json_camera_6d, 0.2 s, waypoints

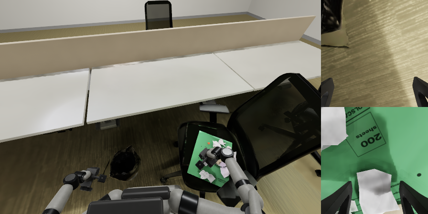R 306 371 941, 0 68 74, -63 -57 53, 54. L -441 492 919, 1 68 73, -11 73 -68, 89. Camera 1466, 0 -68 -73
{"right": {"position": [0.306, 0.371, 0.941], "rotation": [-0.779, 0.461, -0.426, -0.628, -0.574, 0.527], "gripper": 0.054}, "left": {"position": [-0.441, 0.492, 0.919], "rotation": [0.993, 0.075, -0.087, -0.114, 0.727, -0.677], "gripper": 0.089}}

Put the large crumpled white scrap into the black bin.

{"right": {"position": [0.307, 0.375, 0.947], "rotation": [-0.783, 0.458, -0.421, -0.623, -0.578, 0.527], "gripper": 0.054}, "left": {"position": [-0.441, 0.492, 0.919], "rotation": [0.993, 0.074, -0.087, -0.113, 0.727, -0.677], "gripper": 0.089}}
